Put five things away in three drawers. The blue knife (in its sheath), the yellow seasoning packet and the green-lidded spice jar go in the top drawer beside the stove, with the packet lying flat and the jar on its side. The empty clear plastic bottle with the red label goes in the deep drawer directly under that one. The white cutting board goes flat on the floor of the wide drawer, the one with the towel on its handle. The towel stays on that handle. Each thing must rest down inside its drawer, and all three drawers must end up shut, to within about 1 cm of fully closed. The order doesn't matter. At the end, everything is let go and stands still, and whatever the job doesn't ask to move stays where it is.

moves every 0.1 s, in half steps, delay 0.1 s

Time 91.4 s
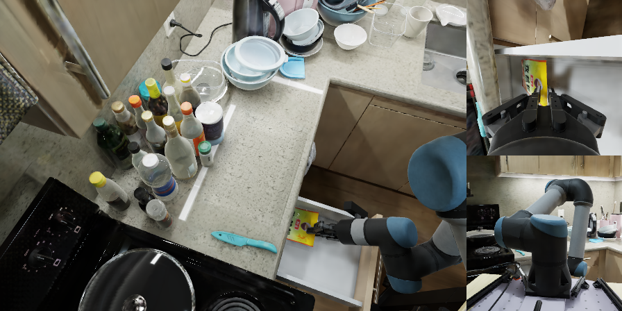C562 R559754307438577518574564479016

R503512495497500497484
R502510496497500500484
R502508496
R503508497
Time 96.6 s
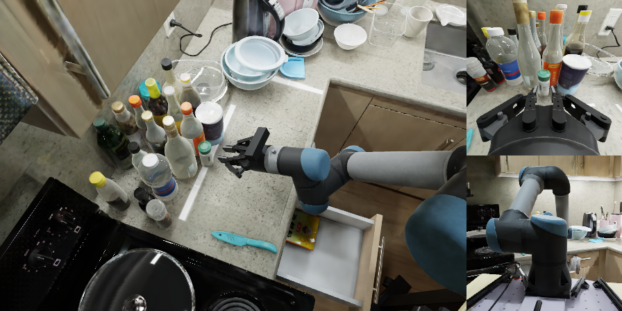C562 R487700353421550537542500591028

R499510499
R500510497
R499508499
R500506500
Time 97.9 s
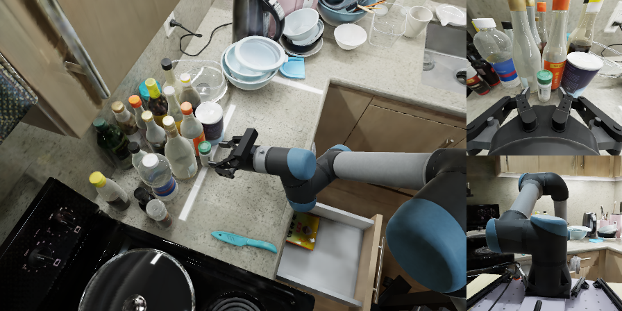C562 R479706356422550537542500591064

R462524518
R468520515
R483512508
R491504502
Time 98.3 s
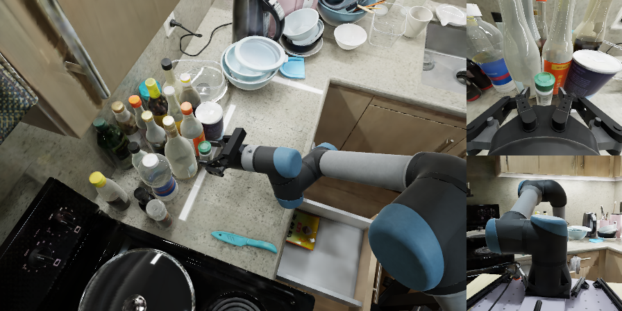C562 R472711359421550537542500591065

hold
hold
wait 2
R499500501500500500460
R500500500500500500460
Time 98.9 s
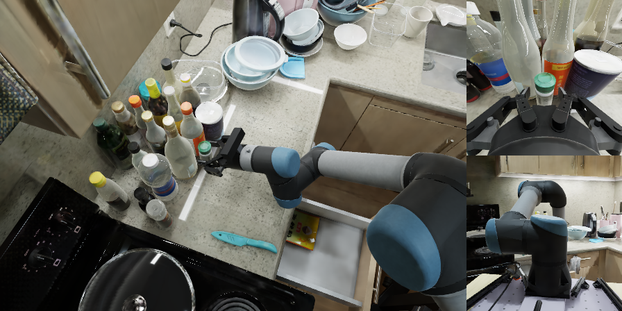C562 R472711360421550537542500591064

R500500500500500500460
R500500500500500500460
R500498500500500500465
R500498500500500500466
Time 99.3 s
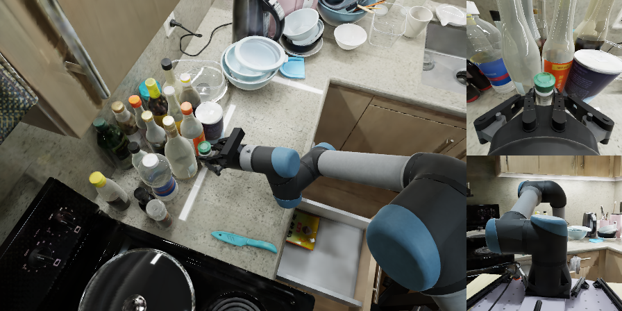C562 R472711360422550537542500591035

R500500500500500500466
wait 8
R506486497
R512472495
R538458479496500493490
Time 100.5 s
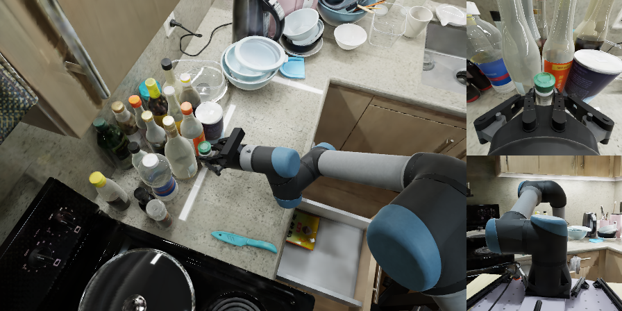C562 R472710359422550537542500591035

R561452467494500487490
R598460444487500474490
R617470436485500465490
R630482426482500459490
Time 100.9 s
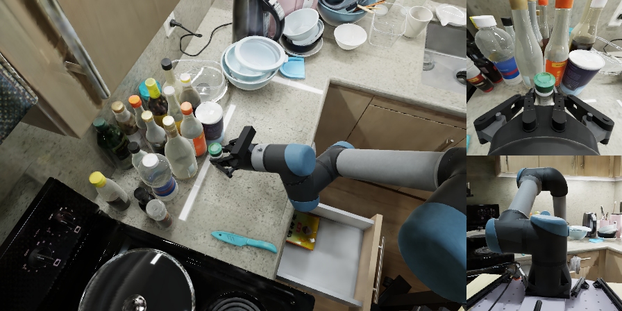C562 R484704352428560533542501591035

R630482426482500459490
R630486426482498459490
R630492426481498458490
R630504426483498457490
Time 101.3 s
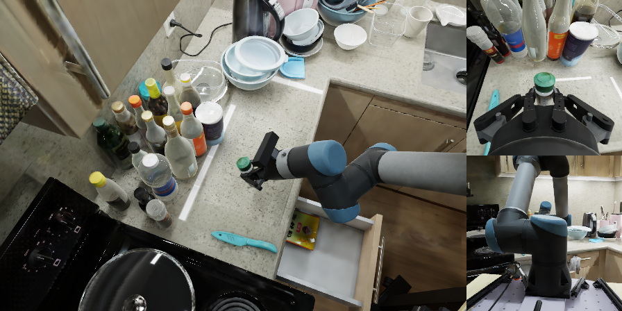C562 R507702338446580525542500591035

R629510425483498457490
R627520426481496455490
R627526426480496454490
R627538429480494451490
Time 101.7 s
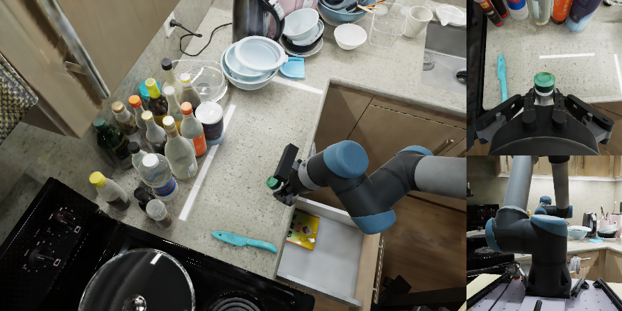C562 R530705325470594513540500592035

R629544428480494451490
R626548428480494451490
R627546426480494451490
R617554433481494452490
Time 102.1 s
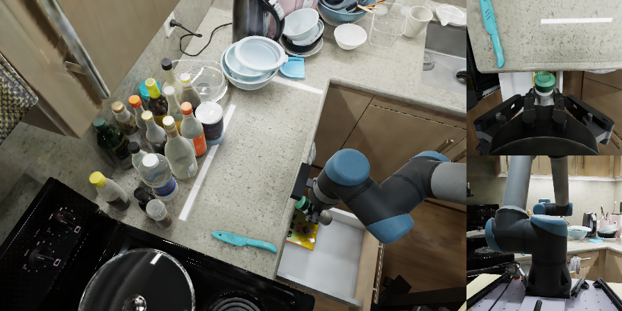C562 R553713312500600500537500593035

R608562438481494455490
R582584454484496461490
R567600464486498464490
R549618477488500468490
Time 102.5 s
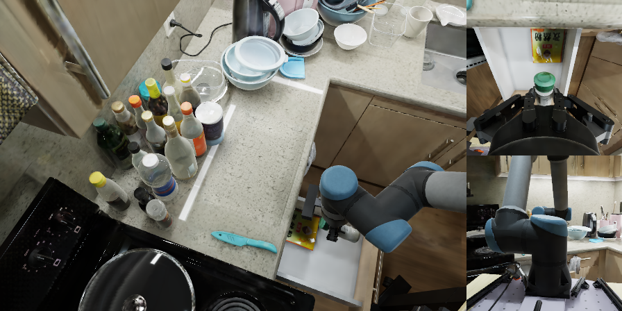C562 R571725302527596490534500594035

R543624483489500470490
R532612488491500475490
R526594487493500480490
R515572492495500488490
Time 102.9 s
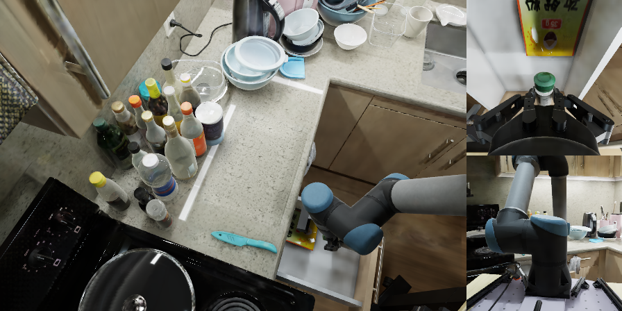C562 R578745299544589484534500594035

R509564498497500494490
R503544500
R501530499
R500512500
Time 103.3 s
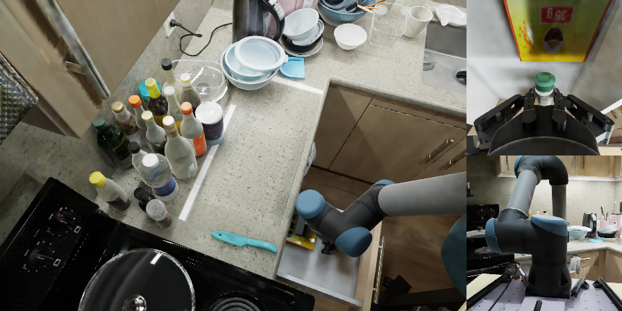C562 R579756298547587483534500594035

R500506500
hold
hold
hold
R500502500500500500520
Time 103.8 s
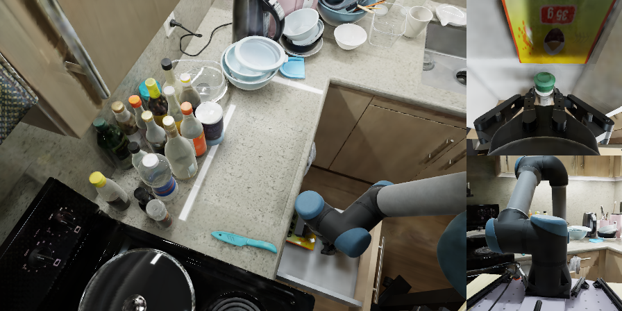C562 R579757298547587483534500594035

R500502500500500500520
R500500500500500500520
R500500500500500500515
hold
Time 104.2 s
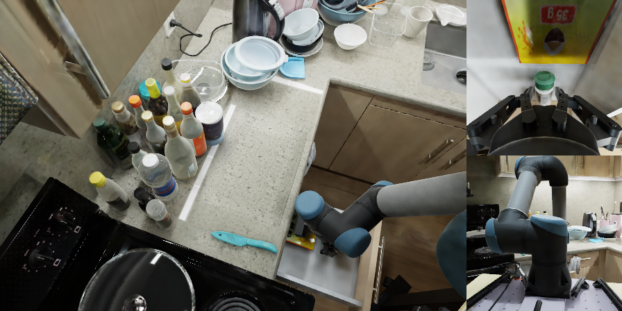C562 R579757298547587483534500594053

hold
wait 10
R496484501
R493470504
R480434502501500504500
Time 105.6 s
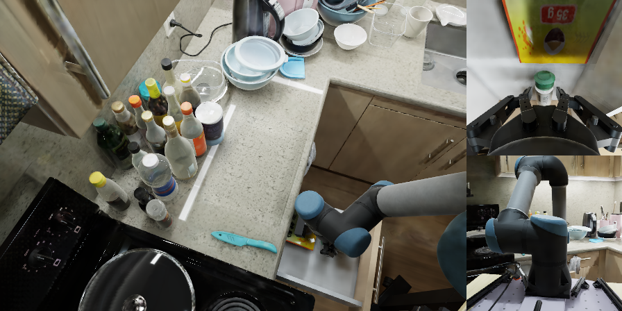C562 R579756298547587483534500594055

R473410500501500507500
R457376488506500519500
R452366479509500525500
R438366473511500530500
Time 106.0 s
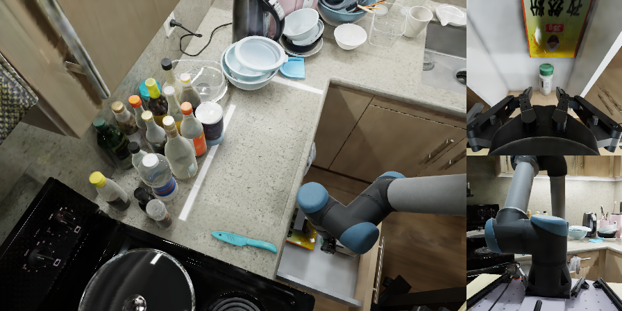C562 R574739297541590485534500594055

R429378475511498530500
R409404479510496529500
R395424484510496526500
R370454490507494523500
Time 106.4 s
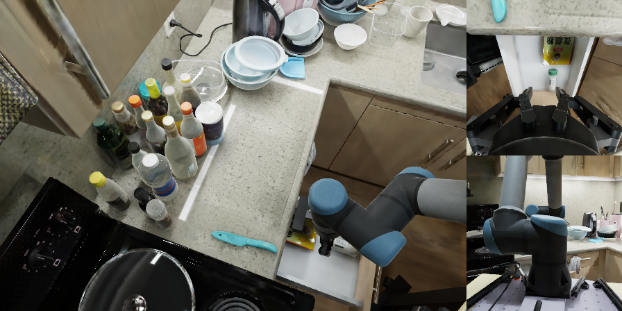C562 R560719294524597491533500594055

R357468494506494522500
R346480496506492522500
R346484499506492522500
R354488496506492519500
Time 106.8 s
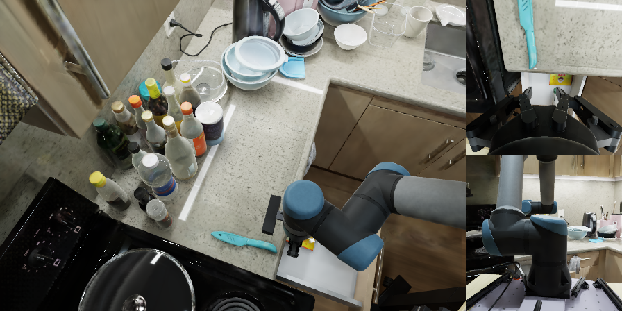C562 R535713293511599496529500596055

R364490498505492517500
R401492497504496513500
R432496499502496509500
R470500497
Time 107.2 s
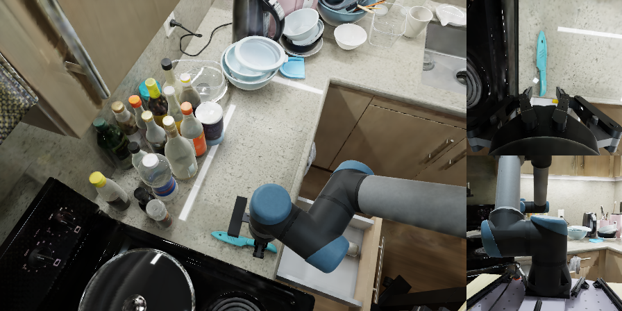C562 R513711293501600500525500597055

R487502498
hold
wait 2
R499516499500500500491
R497528500500498500491
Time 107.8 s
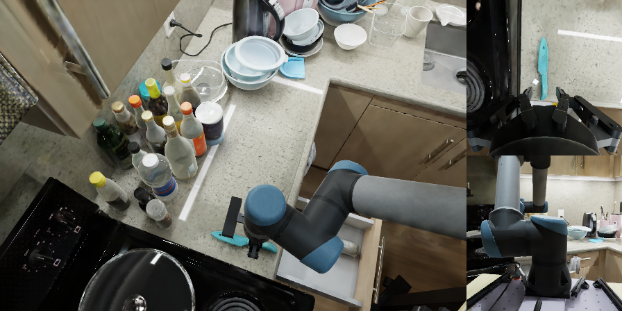C562 R510711293500600500525500597054

R497552500500496500491
R497564500500494500500
R499562499
R500548497
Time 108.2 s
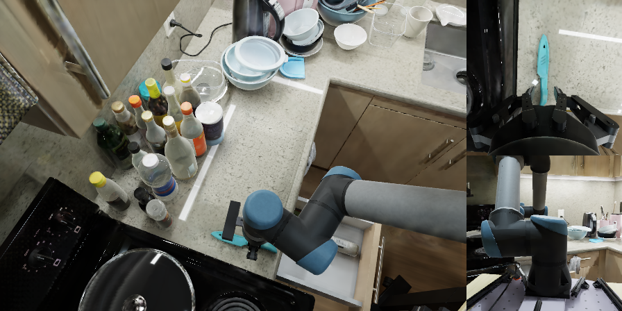C562 R510719293500600501523499597046

R503534497
R503530497
R503518497
R501510499
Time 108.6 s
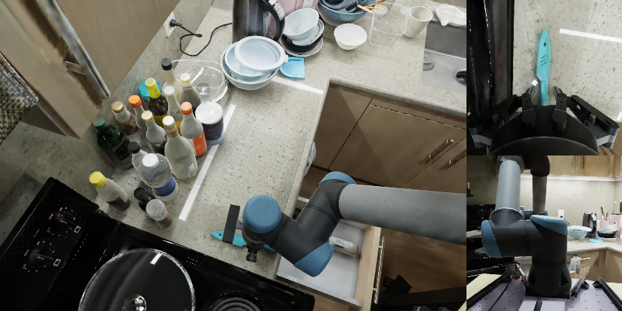C562 R509725293500600501522499597046

R501504499
R501504499
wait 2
R501502499499498499460
R501502499499498499460
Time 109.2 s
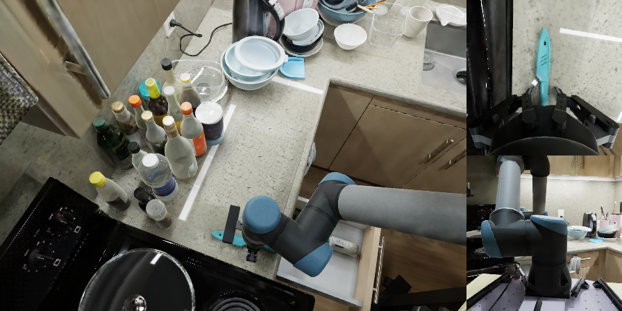C562 R510726293500600500522500598045

R501500499500498500460
R500500500500500500470
R500500500500500500480
R500500500500500500480
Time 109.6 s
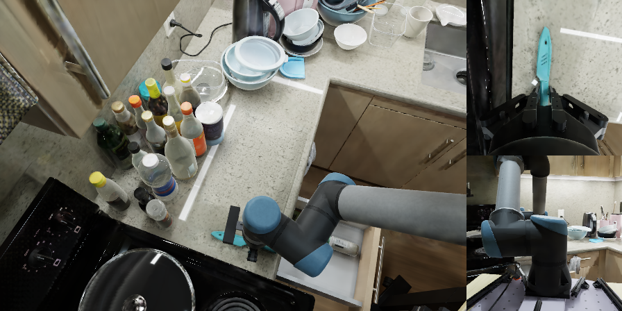C562 R510726293500600500521500598021

R500500500500500500480
hold
hold
hold
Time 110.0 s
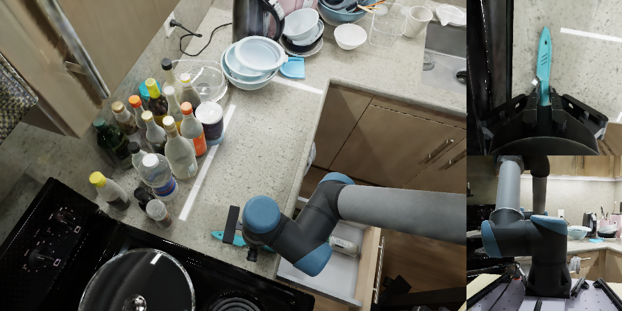C562 R510726293501600500521500598021

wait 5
R500484500
R500468500
R522452494
R543446491
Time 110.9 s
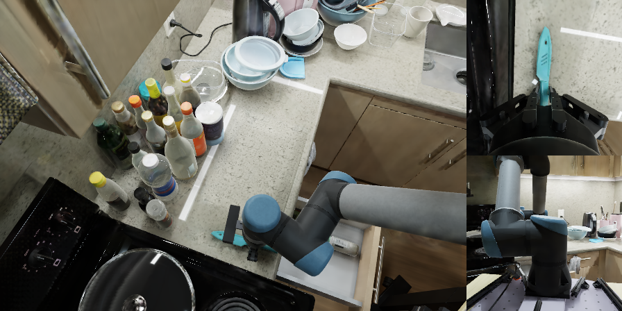C562 R510723292501600500521500598021

R593462481
R623480476
R648494470
R646494471
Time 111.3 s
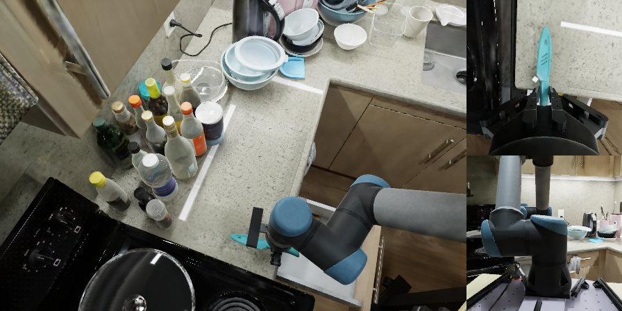C562 R527718288501600500521500598021

R647496473
R647496473
R635508473
R622520477
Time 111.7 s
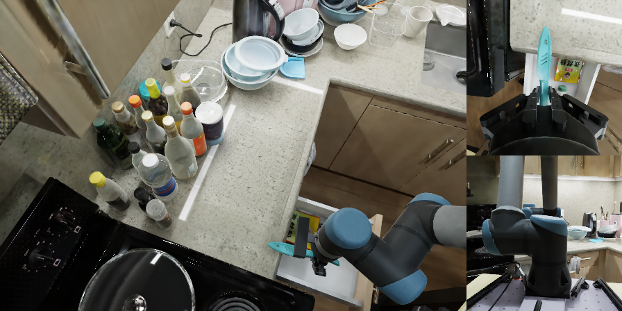C562 R554719282501600499521500598021

R583556485
R556584490
R523616498
R513628499
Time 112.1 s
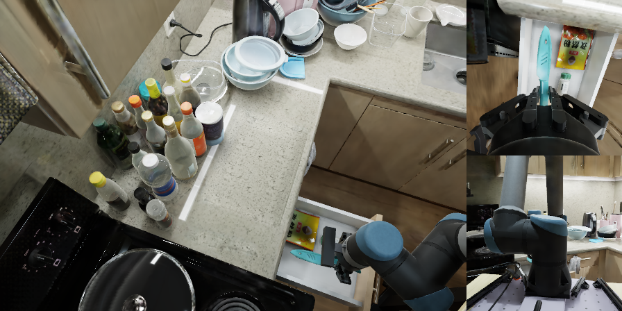C562 R569730279501600500521500598021

R504618502
R503600500
R500576503
R500568503
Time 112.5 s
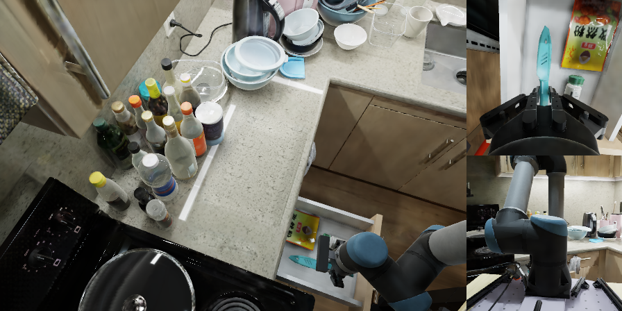C562 R570750279501600500521500598021

R498544504
R498530504
R497510505
R498504504
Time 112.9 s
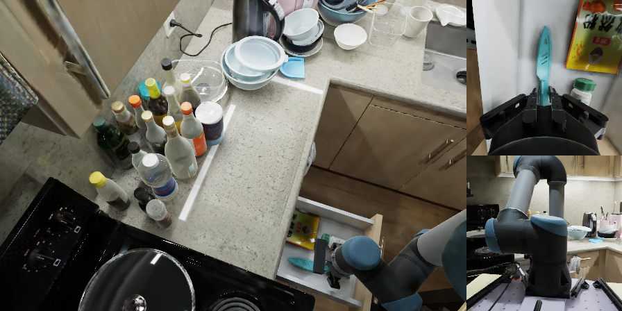C562 R570758279501600500521500598021

R498498504
R498498504
R498498504
R498498504
R498498504
R497498503
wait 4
R500500500500498500516
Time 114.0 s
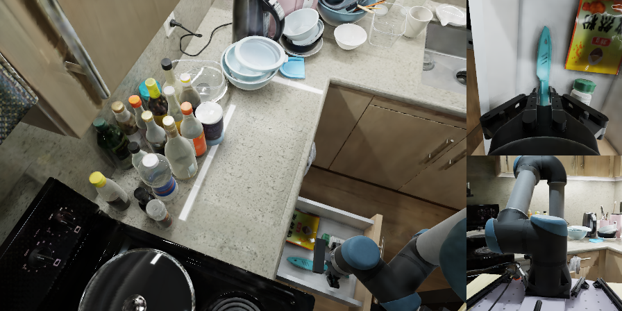C562 R570758279501600500521500598021

R500500500500498500516
R500500500500498500516
R500500500500500500510
hold
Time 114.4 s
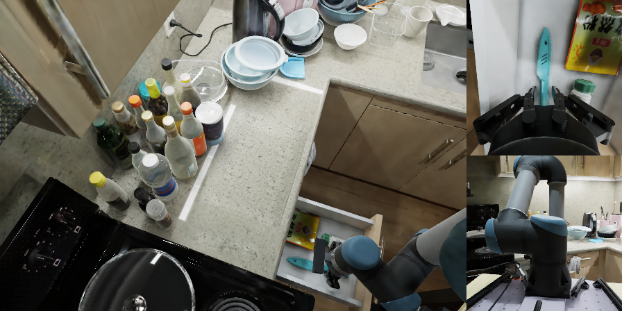C562 R570758279501600500521500598036

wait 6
R500482500
R500466500
R500452500
R501452499
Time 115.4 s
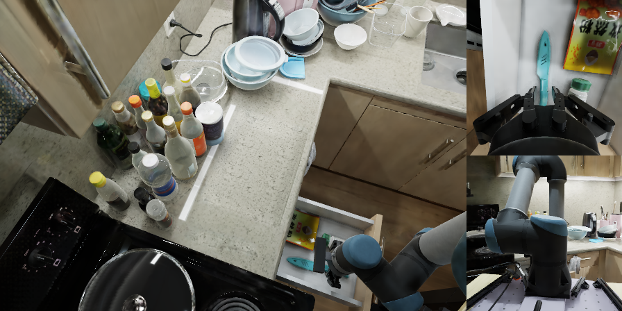C562 R570755279500600500521500598036

R501468499
R503486497
R503502497
R503502497
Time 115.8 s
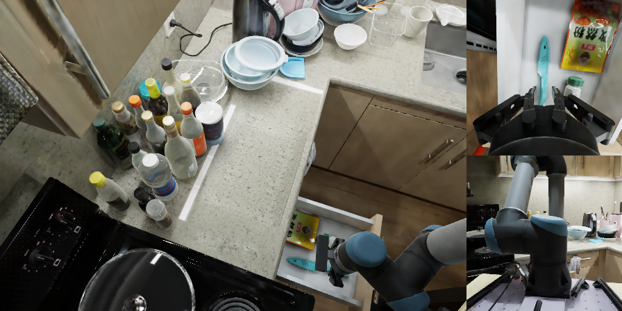C562 R570749279500600500521500598036

hold
R503502497
hold
R504490502499504501464
R505480506500510503464
R512448516501522507464
R516426524501532510479
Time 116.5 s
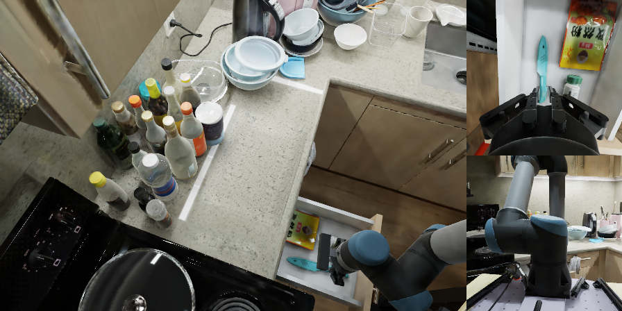C562 R571747280499600500524500597014

R528404537498546513494
R536400543494556514500
R555424547481566515500
R568452546472572517500
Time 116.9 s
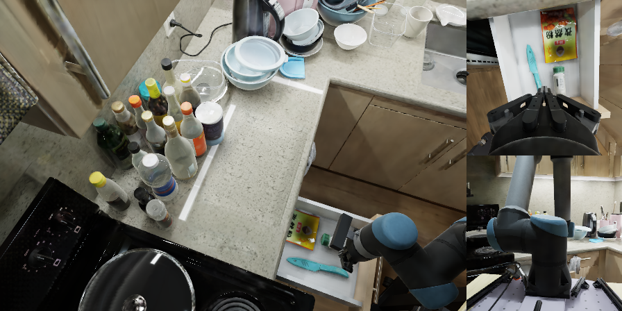C562 R576732286492600499550505586001

R580482547464576516499
R582488547461576516499
R584492549459576518499
R582490550459576518499
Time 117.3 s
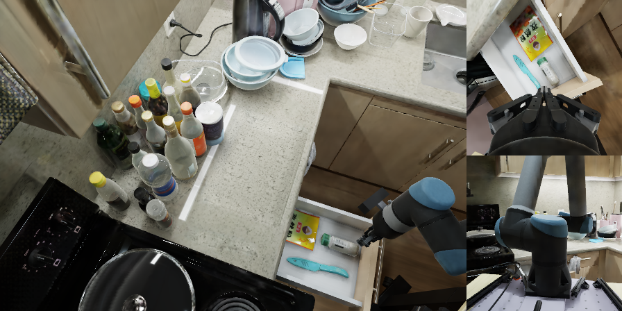C562 R590727294478596483582527551001

R584490551459576518499
R585490553459576518499
R581504548464570519499
R576518542466562522499
